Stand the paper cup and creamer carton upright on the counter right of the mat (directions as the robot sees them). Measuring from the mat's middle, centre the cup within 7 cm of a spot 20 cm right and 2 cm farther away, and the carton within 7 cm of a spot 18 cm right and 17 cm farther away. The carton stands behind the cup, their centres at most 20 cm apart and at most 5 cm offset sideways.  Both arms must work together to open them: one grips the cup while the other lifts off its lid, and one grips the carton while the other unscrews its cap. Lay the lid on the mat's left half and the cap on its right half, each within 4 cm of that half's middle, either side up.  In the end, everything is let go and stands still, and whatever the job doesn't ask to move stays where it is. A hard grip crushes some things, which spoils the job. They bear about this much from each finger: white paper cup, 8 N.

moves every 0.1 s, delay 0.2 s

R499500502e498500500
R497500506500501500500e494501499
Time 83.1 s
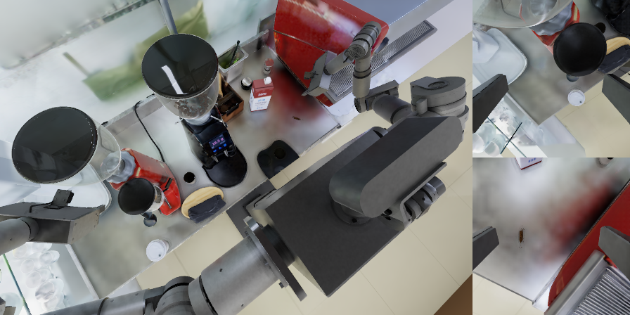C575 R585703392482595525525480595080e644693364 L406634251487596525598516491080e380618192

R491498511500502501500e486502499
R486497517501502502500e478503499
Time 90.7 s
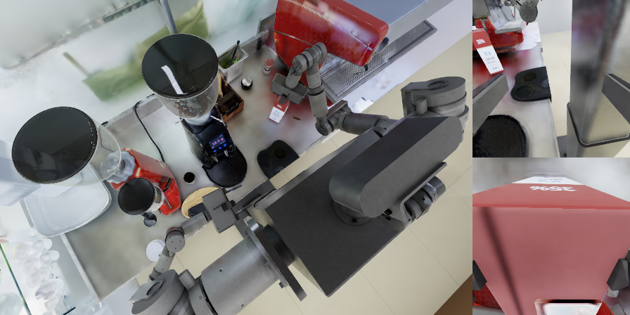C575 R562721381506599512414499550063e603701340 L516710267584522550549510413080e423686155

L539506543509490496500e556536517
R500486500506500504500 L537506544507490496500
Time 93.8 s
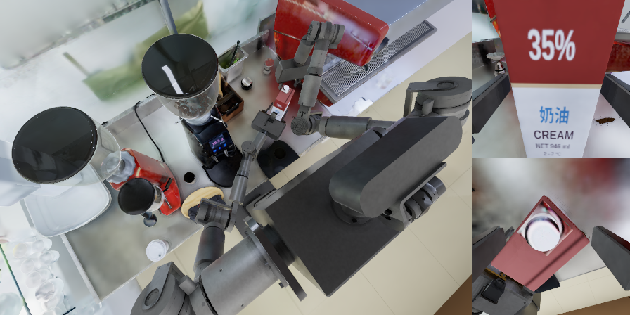C575 R564708393499600502599500511066e569681331 L560729379550509586586499450076e495699240

R500505499500529500487 L500499501500500500487
R498503498500509500487e508508503 L500501500500500500487
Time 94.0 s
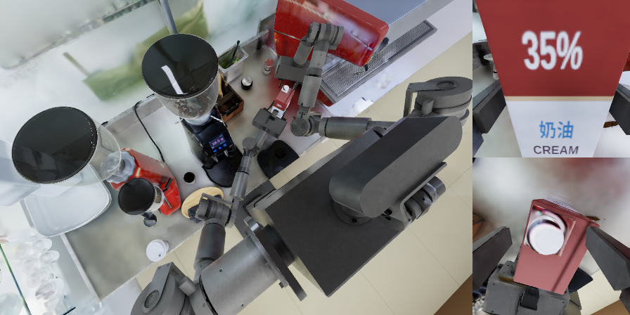C575 R565709393500600501596501472056e568680329 L561729381551509586586499449066e495698243

R499501500500491500487e518515512 L500500500500500500487
R503501502500476499487 L499500500500500500489e491501503
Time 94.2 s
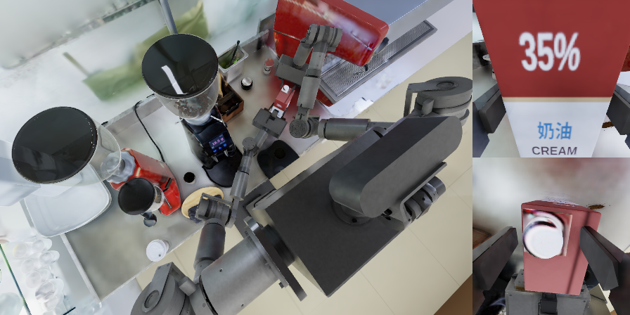C575 R564710392499600501590501457046e568680328 L561729381551509586586499449060e495698243

R503501501500463499487 L500500500500500500491e491500503
R502500501500453500487 L500500501500500501494
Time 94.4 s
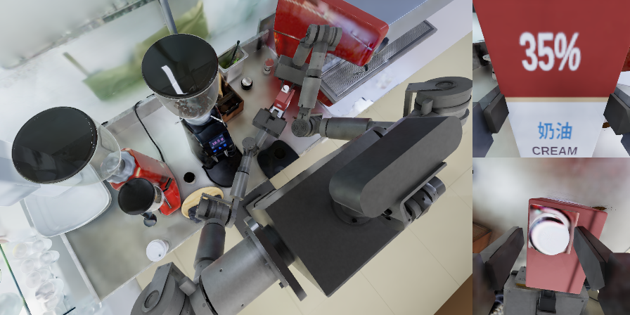C575 R564710392499600501595501468036e571683330 L561729381551509586586499449057e495698244

R503500502500452500489e526515518 L500500500500500500494
R503500502501452499490e526513518 L500501499500500500504
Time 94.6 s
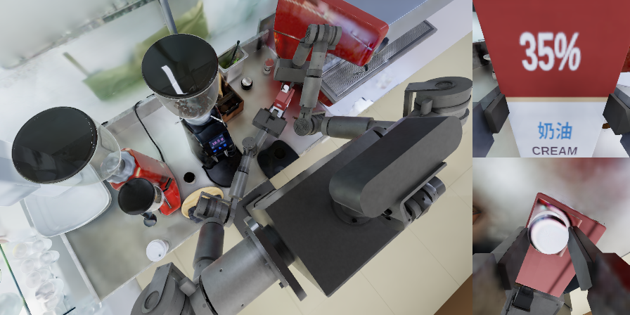C575 R563710392499600501600501501029e574685333 L561729381550509586586499449057e494698244

R505501503501451499494
R504500502501451499494
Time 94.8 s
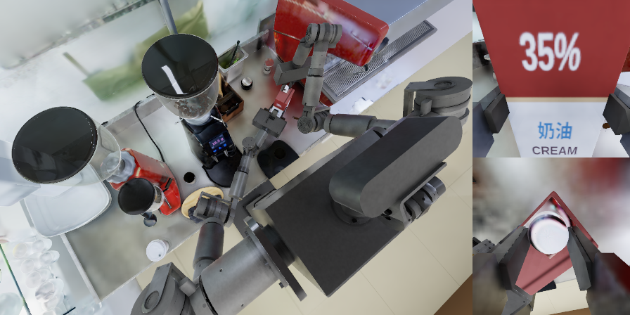C575 R563710392498600501592501539029e579688337 L561729381550509586586499449057e494698244

R504499502501452499494
R503499502500453499504e515503513
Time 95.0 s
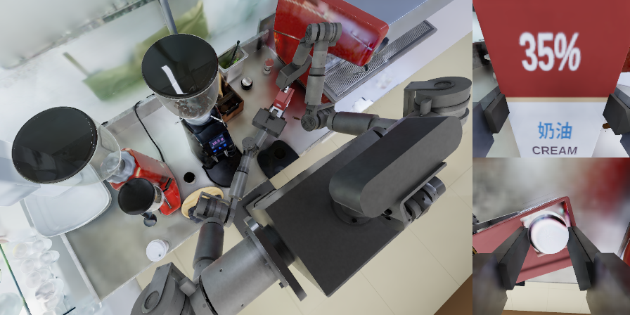C575 R564710392498600501570500571029e584690341 L561729381550509586586499450057e493698244

R502489502503477501500e501498505
R501478502505501504500
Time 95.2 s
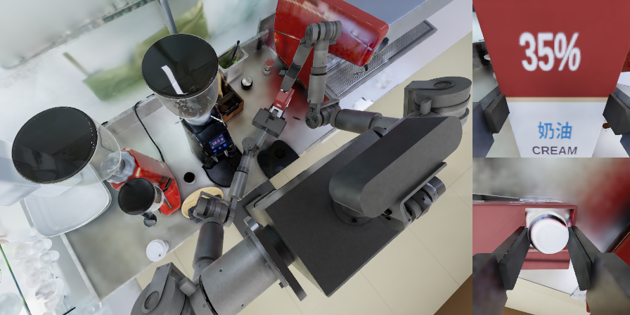C575 R564710392499600501539499592029e588692344 L561729381550509586586499449057e493698244

R500486500503503503500
R499496501 Le495500502
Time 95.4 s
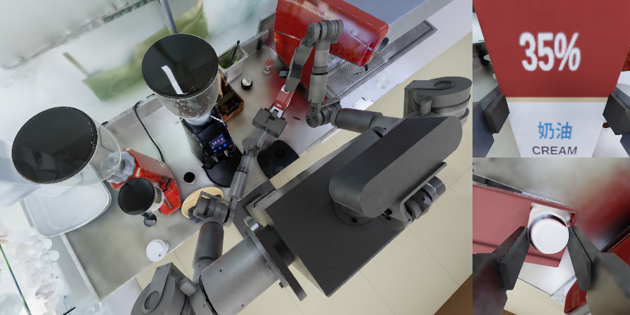C575 R564707392497600503528498596029e589691345 L561729381551509586586500449057e493698244

Le495500502
hold
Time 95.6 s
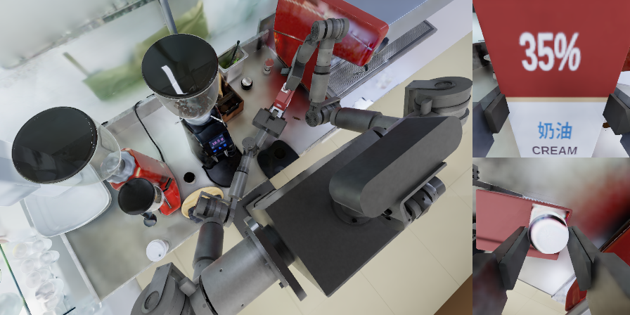C575 R564704392495600505529496596029e588691346 L561729381550509586586500450057e493698244

hold
hold
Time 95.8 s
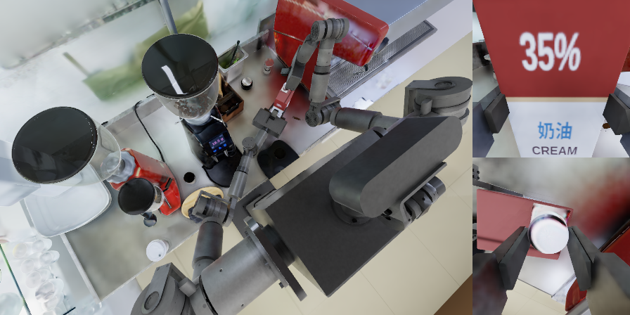C575 R564704392495600505529496596029e588691346 L561729381550509586586499450057e492698245

R500500500500505500490 L500500500500500500523
R500499500500510500490 L500500500500500500523
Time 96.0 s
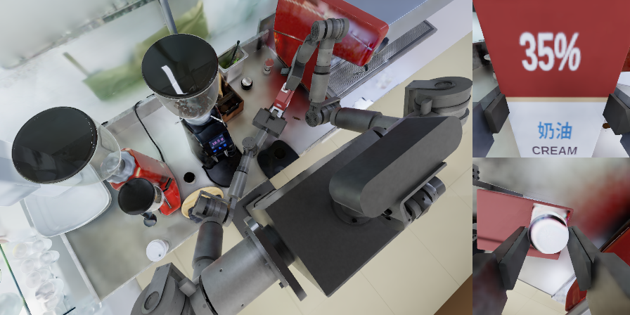C575 R564704392495600505529497596029e588691346 L561729381550509586586499450057e492698245

R499499499499519501490 L493498488503499498509
R499499499499527502490 L485497476506499496500
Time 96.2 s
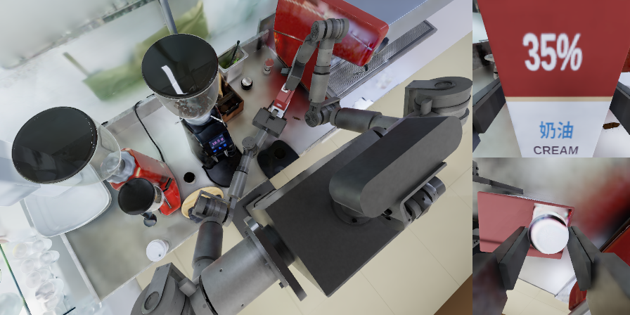C575 R564704392496600505535497594029e587691345 L561728381550509586586499450075e492698244

R498500489499525501490e479495478 L480500465506499495500
R499501479499523500490e480497471 L480498459507500496500
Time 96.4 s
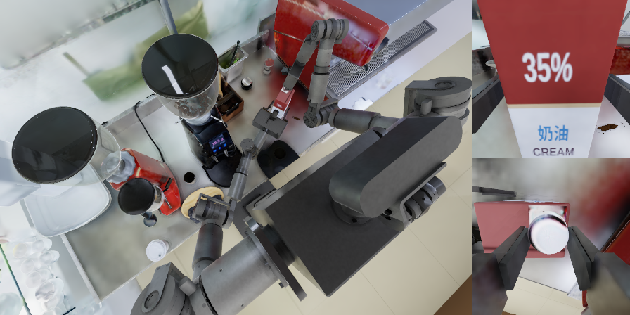C575 R565704392496600505551498586029e585690343 L560726378551505586586501449079e492700240

R496502471498526501490 L486496446507505498500
R498503468498529501490 L492493436507509500500
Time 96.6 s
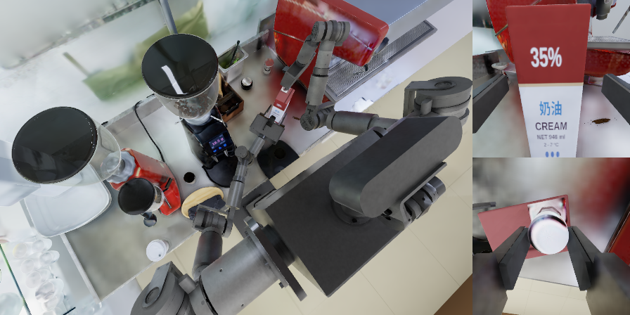C575 R565704390497600505567498574029e581689339 L556725370551498586586501449079e491704232

R498503468498530500490 L493492432508510501500
R498503469498530500490 L492492432507510501500
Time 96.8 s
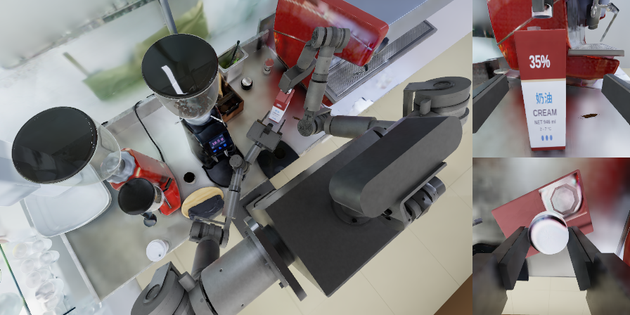C575 R565704384497600505582499558029e578689332 L554722359555492583584503445079e487708221

R498505468499529501490 L485495433505509502500e461507451
R499508466499530501490 L479496433505507502500
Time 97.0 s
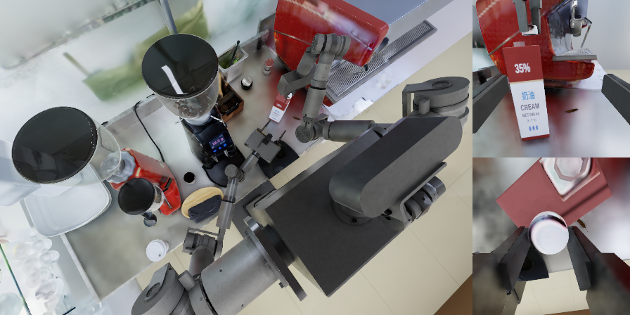C575 R565705378499600504593500536028e575689325 L554719345561487578579508439079e481711211

R500513465498529500490e508510468 L471501436503505503500
R501517465498528500490e519516472 L464505439500503503500
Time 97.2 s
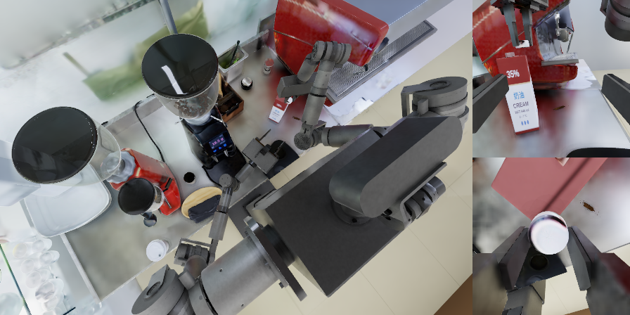C575 R565706371499600504599501513028e574689317 L551717331566485573575512435079e473712200

R505520471499523500490 L459505442
R506520474499518500490 L455507444498499502500
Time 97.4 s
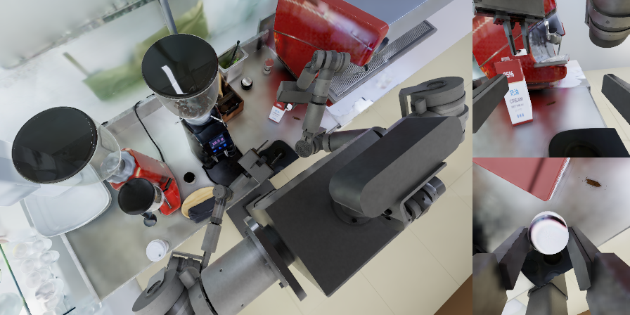C575 R565709364499600503599501489028e576691310 L546716317570484570572515432079e466712189

R505521475498516500490e522513475 L452511447496498503500
R505523477499514499490e523513475 L451510448496498503500
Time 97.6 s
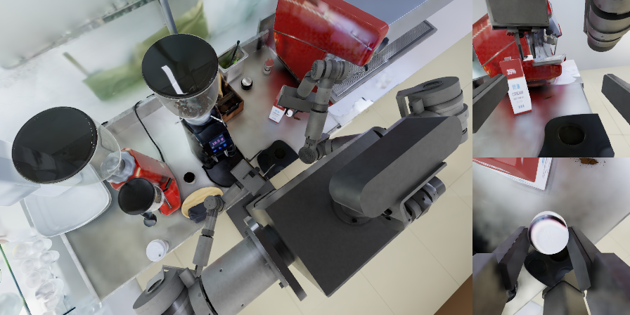C575 R567713359499600502596501472028e580694304 L538717305570485570571515431079e460709177

R507523480500513499490 L449511450496497503500
R506524479499512499490 L448511451495496503500
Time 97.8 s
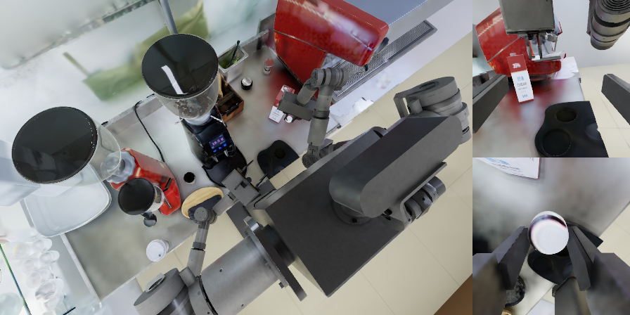C575 R567717354499600501592502461028e584696299 L528718294570488571572514432079e454705165

R505525478498511499490e524507474 L448511452495496503500e486465449
R506525480499509500490e526508476 L449510451495496503500e489463452
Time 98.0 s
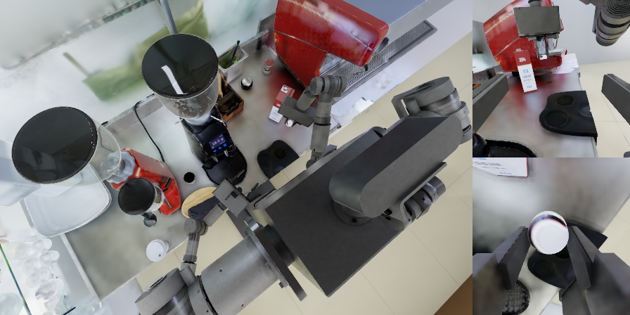C575 R569722350499600502587502451029e588697293 L518719283568491573573514433079e450699154

R508525482500509499490 L448510451495495503500
R508525481499509499490 L449509450495495504500
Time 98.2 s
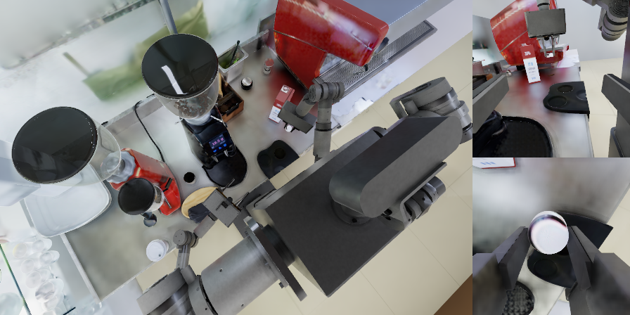C575 R569727346499600501583502444029e593698287 L507721273566494575575513435079e447692144

R506525480499509500490e526504478 L449508451495494504500
R506526480499510500490e530506482 L449508451495494504500
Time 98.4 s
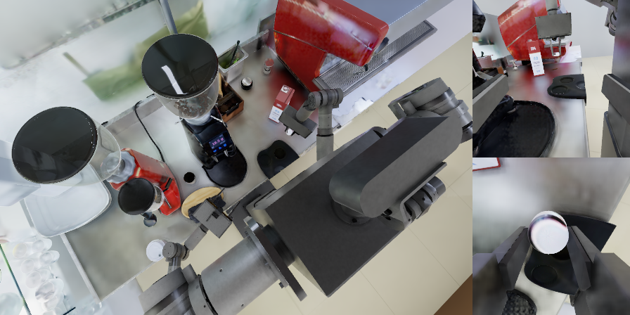C575 R571732343500600502579502438029e598699281 L497722263564497577577514437079e445683135

R508526483499509499490 L449508451494493504500
R507525482499509499490 L449507451494493505500
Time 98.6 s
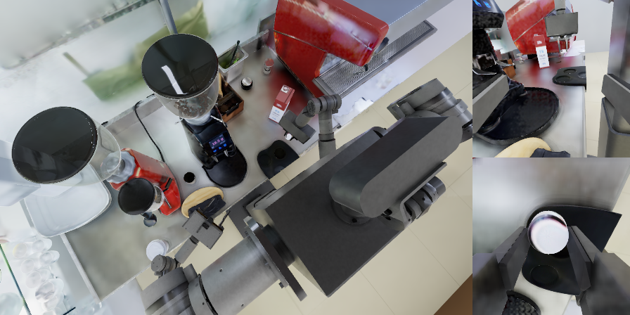C575 R571737339498600502573502432028e602699276 L486723253560501580579514440079e442674127

R506522483499508499490e525502486 L449505451494492506500
R505520484499507499490e529506494 L449505451494491506500
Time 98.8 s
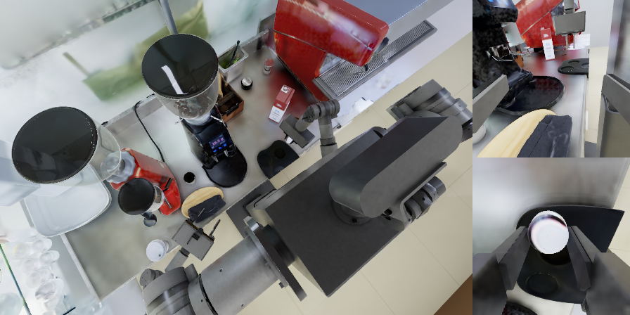C575 R573743337499600502568502427028e607699272 L475724243556506583582515444079e440665122

R506512493 L450505451495491505500e501460483
R503503497 L449504451495491505500e505466486
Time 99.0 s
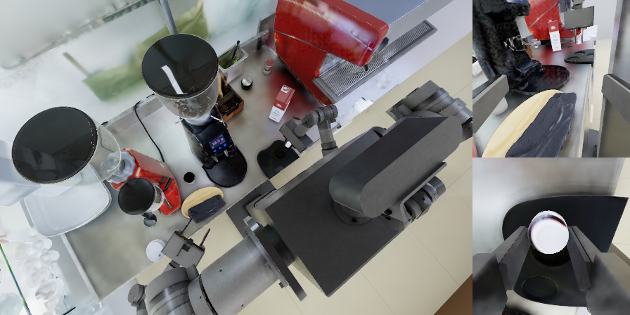C575 R573747333499600501563501423028e611699269 L465724233550511586584517449079e438655117

Re515510514 L447504454495492505500
Re520513519 L447504454496494504500
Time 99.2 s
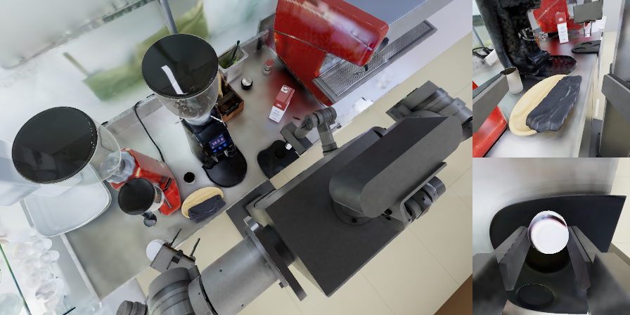C575 R574749331500600500562500421028e615700269 L454725223543515589587519454079e438647114

R502501504 L445504457498496502500
R502501502 L444504459498498501500e500507503
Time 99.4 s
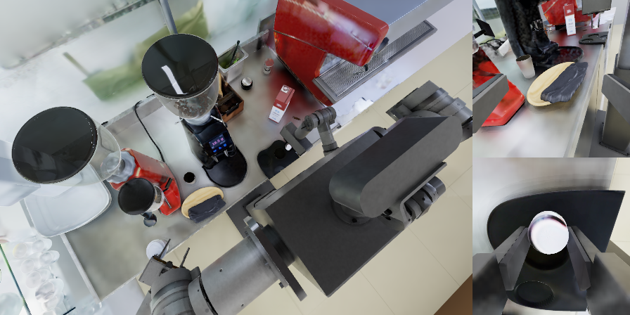C575 R574749331500600500562500421028e617702271 L443725213538519590589521458079e438642112

R499500498e517510518 L444510463e502524507
Re522513524 L446516468
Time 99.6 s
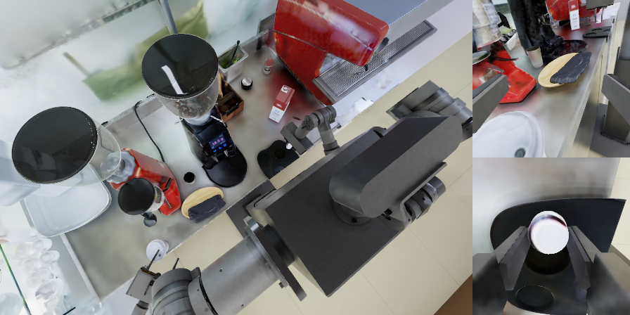C575 R574749332500600501562501422028e619703273 L432726203537521591589521459079e437641113

R504501504 L459531480
L469544491
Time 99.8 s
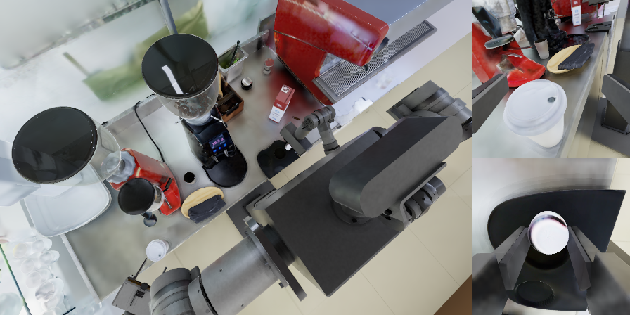C575 R574749331500600500562501421028e621704275 L420728194536522591589521459079e437647115

R500500498e515508517 L480537499
Re517509520 L486527505
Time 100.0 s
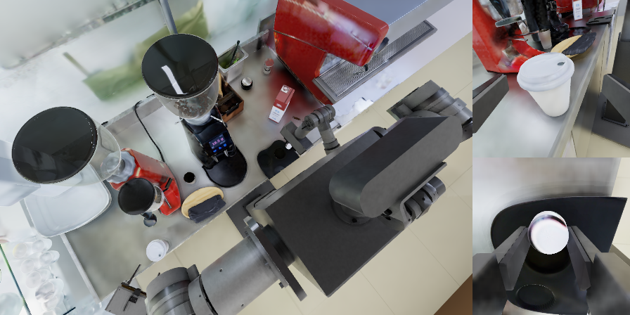C575 R574749332500600501562501422028e623705278 L413736188536523590589521459079e436657120

R502500502 L493513505
L496503505
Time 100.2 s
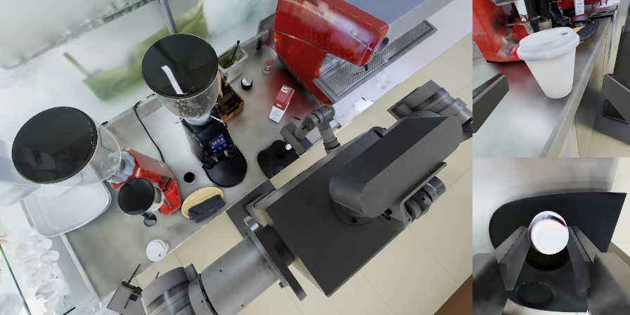C575 R574749331500600501562501422028e624706280 L410743188536522591589521460079e435667126

L500500501
hold
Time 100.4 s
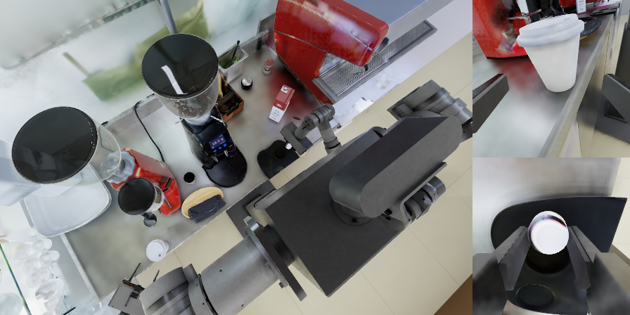C575 R574749332500600501562501422028e625707281 L409746188535522591589521460079e434670129

hold
hold
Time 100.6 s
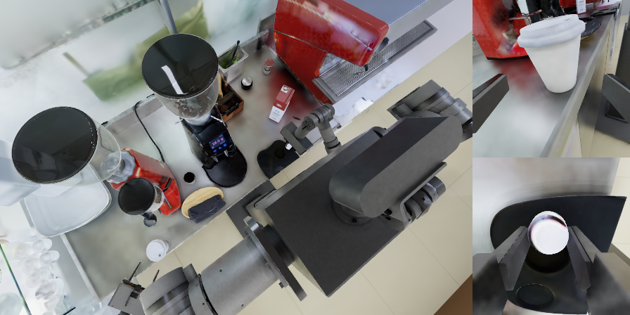C575 R574749331500600501562501422028e626707281 L409746189535521591589521460079e434670129

hold
hold
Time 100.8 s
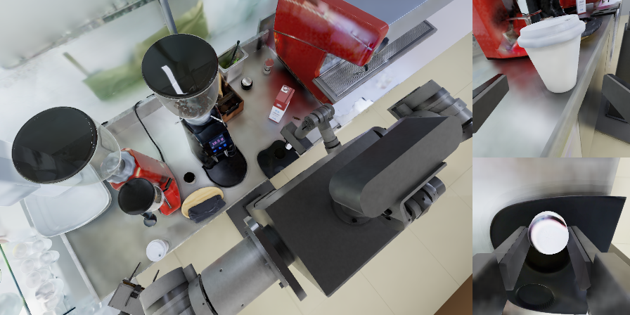C575 R574749331500600501562501422028e626707282 L409746189535521591589521461079e434670129

hold
hold
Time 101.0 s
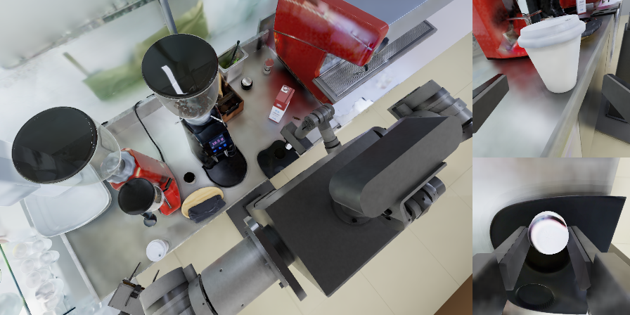C575 R574749331500600501562501422028e626707282 L409746189535521591589522461079e434670129

R501507500500500500509 L505502509
R503513499 L509503519
R504515498 L513504524
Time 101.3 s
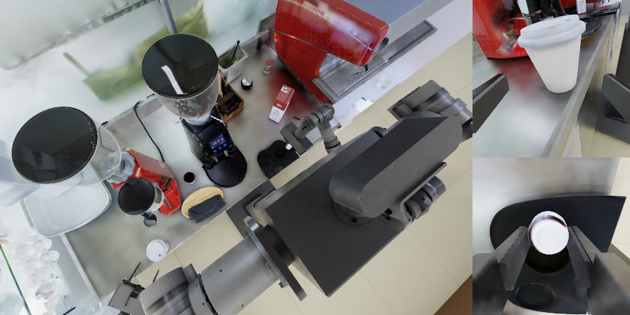C575 R574749331500600501562501422029e626707282 L409746189535521591589522460079e434670129

R503515498e514501502 L515505527
R502513498e513502504 L514505526
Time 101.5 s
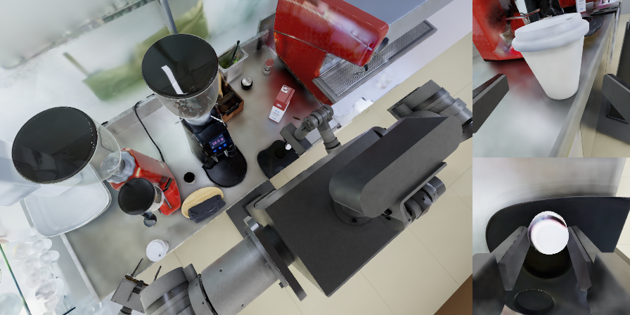C575 R574752331500600501562501422029e628707282 L411747194536522591589522460079e435669128

R503512500 L513505525
R501507500500500500521 L511504521
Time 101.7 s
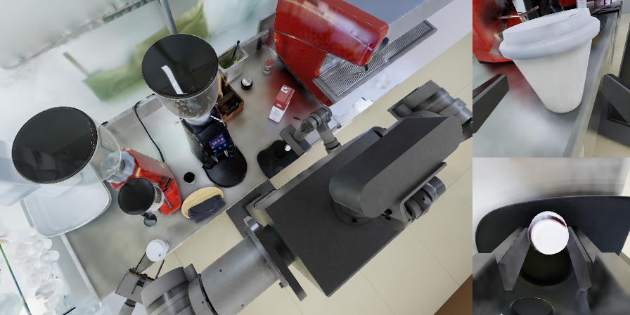C575 R574755331500600501562501422029e630707282 L414748200536522591589522460079e437670127

R501502499500500500521 L509504517
R500500500500500500506 L505502509500500500495
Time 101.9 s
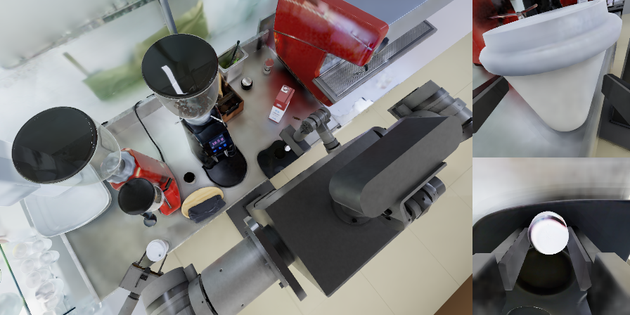C575 R575757331500600501562501422036e632708282 L416749205535522591589522460079e438670127

Re503501504 L501500503500500500495
Re503501504 L500500500500500500495
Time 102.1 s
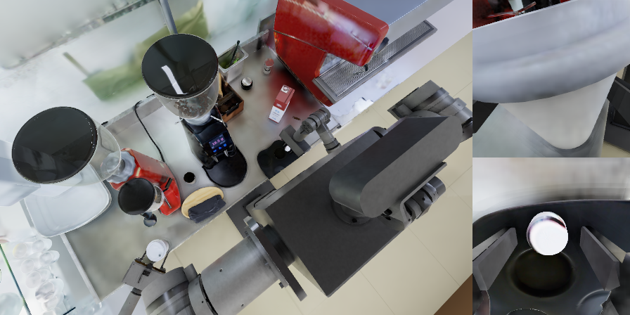C575 R575758331500600501562501422050e632708282 L417750208535521591589522460078e439671127

L500500500500500500495
L500500500500500500495
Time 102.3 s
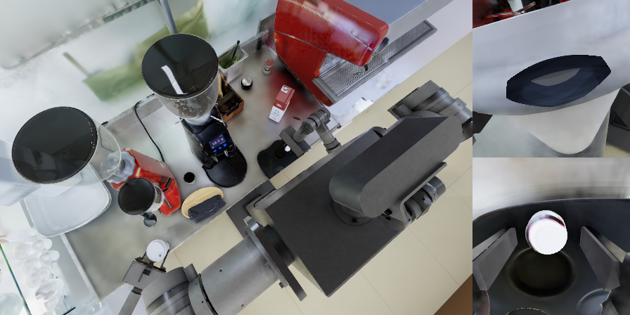C575 R575758331500600501562501422050e633708282 L418750209536521591589522460075e439671127

L500500500500500500495
L500500500500500500509
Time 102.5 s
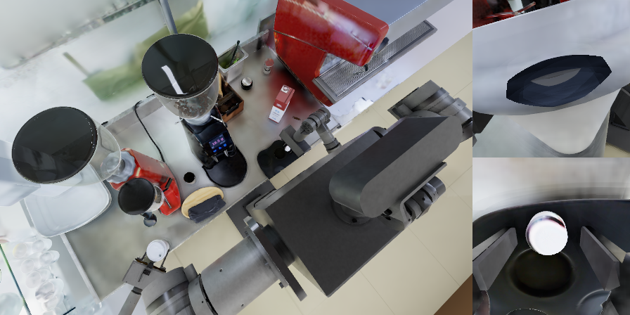C575 R575758331500600501562501422050e633708283 L418750209536521591589522460074e439671127

R492494496507499506500
R483489492514498511500
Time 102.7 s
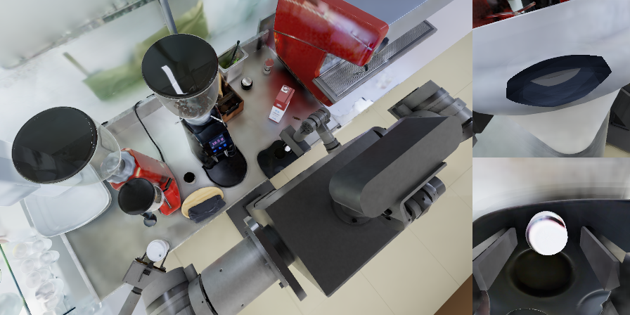C575 R575758331500600501562501422050e633708282 L418750209536521591589522460074e439671127

R483487487516496513500
R485487486517495515500
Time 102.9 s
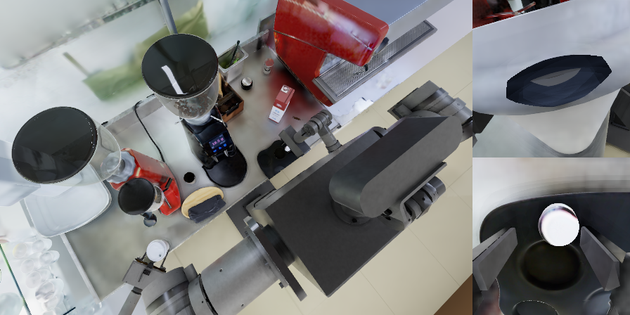C575 R571756331493599509562511423050e637707279 L418750209536521591589522460074e439671127

R492490491517494515500 L500496500
R500494496516493515500e565474483 L501492500
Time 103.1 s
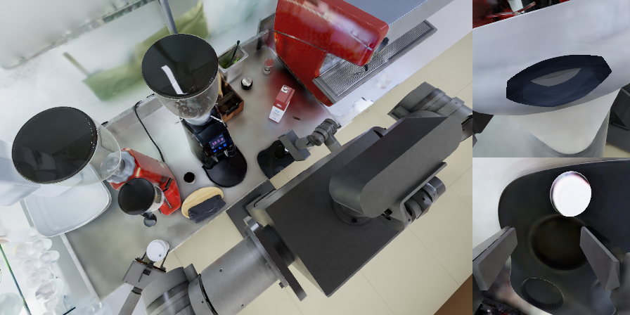C575 R567752329481596522562529427050e646704273 L418750209536521591589522460074e439671127

R502493499516492515500e565471490 L503491498
R506496498515492514500 L503491497
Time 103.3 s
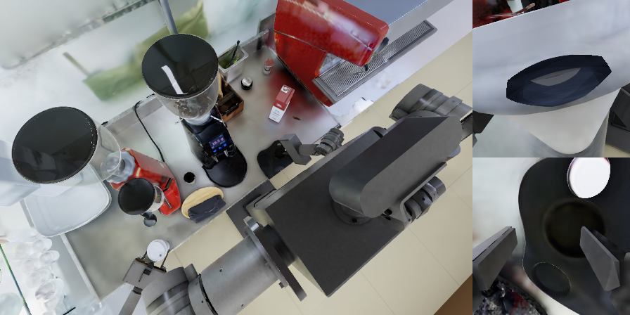C575 R564749329467589533560546435050e659699269 L418749209536521591589522460074e439670126

R504496499515492515500 L502495498
R505497500515492514500 L500499498
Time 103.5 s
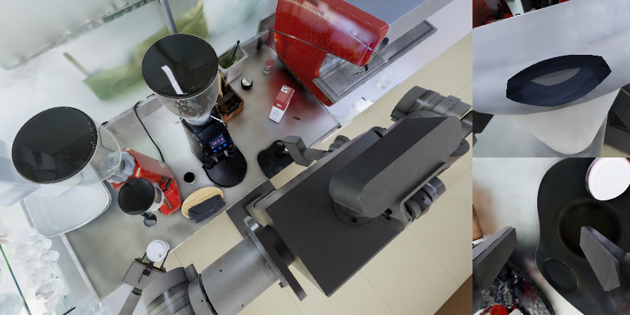C575 R563747330454579541555562444050e672693268 L419747209536521591589522460074e439669125

R503496500513493512500e528475493
R504498499511494510500e515480487 Le504503501
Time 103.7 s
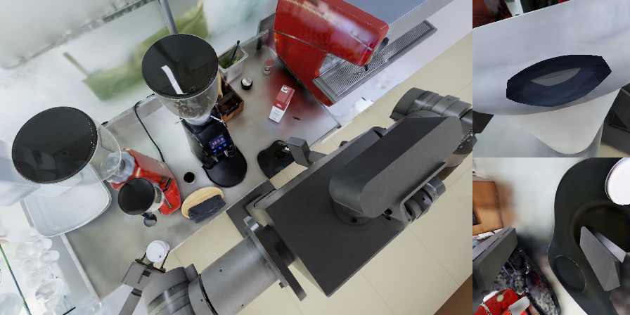C575 R563745331442566548549575456050e683688269 L419746208536521591589522460074e439667124

R503500499505497506500 Le504503500
R504504498
